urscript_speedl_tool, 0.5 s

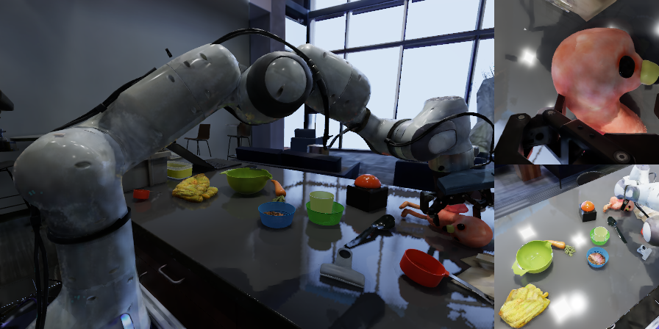R 561 301 602, 29 95 6, -92 27 27, 84. Camera 345, 0 21 98, 100 2 0

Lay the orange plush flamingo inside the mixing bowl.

speedl(in_tool([0.000, -0.002, 0.000, 0.00, 0.00, 0.00]), a=5)
rq_move(211)
